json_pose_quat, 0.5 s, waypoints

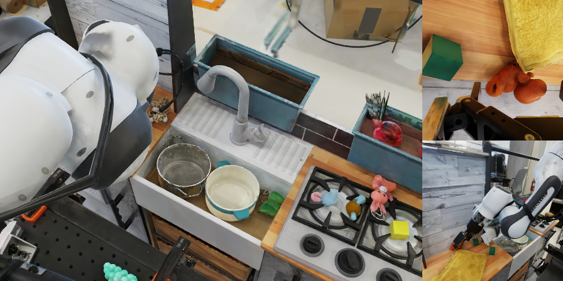R 679 314 45, 35 39 -85, -42 88 23, 90. Camera 138 -318 949, 46 30 -83, 54 -84 0
{"arm": {"position": [0.679, 0.314, 0.045], "rotation": [0.219, -0.185, 0.944, 0.165], "gripper": 0.090}}

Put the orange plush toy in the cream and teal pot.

{"arm": {"position": [0.689, 0.321, 0.031], "rotation": [0.214, -0.174, 0.946, 0.168]}}
